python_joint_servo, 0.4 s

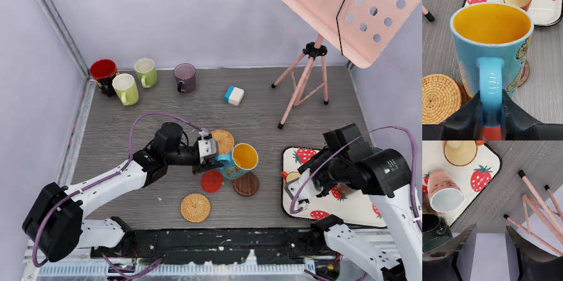R joints 23 49 72 -87 -5 -104, 159 -258 246, 37 25 -90, 70 56 44, 34. L joints -40 73 40 7 40 25, 213 -1 162, 11 -94 -33, -99 -8 -12, 16. Camera -172 10 951, 50 2 -86, -1 -100 -2
right.servo_j([0.401, 0.848, 1.253, -1.523, -0.082, -1.810])
right.gripper.move(0.034)
left.servo_j([-0.694, 1.277, 0.695, 0.126, 0.699, 0.436])
left.gripper.move(0.016)

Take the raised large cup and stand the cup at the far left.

right.servo_j([-0.031, 0.918, 1.284, -1.544, -0.056, -1.907])
left.servo_j([-0.373, 0.921, 0.631, -0.108, 0.575, 0.317])
left.gripper.move(0.000)
